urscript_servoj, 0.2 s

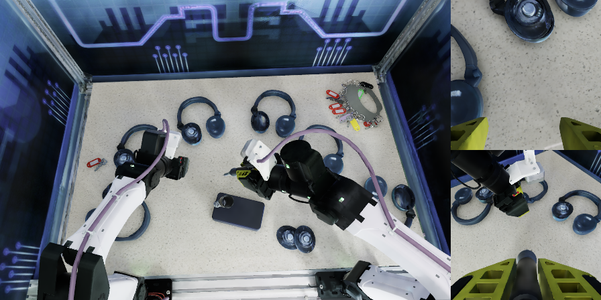R joints 44 76 69 -27 -14 -7, 267 -1 268, 41 73 -55, 86 -51 -4, 16. L joints -15 88 58 -29 1 0, 365 202 100, 48 -15 -86, -28 -96 1, 58. Camera 38 42 917, 40 0 -92, -4 -100 -1
servoj([0.7593, 1.3313, 1.2003, -0.4692, -0.2526, -0.1179]) # right
rq_move(211) # right
servoj([-0.2671, 1.5404, 1.0122, -0.5008, 0.0180, 0.0056]) # left
rq_move(95) # left

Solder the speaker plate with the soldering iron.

servoj([0.7616, 1.2190, 1.1933, -0.6334, -0.3200, -0.1632]) # right
rq_move(255) # right
rq_move(92) # left
